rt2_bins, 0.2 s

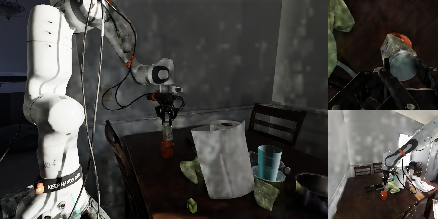R 547 42 216, 1 0 -100, -24 97 0, 44. Camera -129 -614 497, 69 69 -21, 70 -71 -2

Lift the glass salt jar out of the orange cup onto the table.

0 114 112 127 128 128 128 243
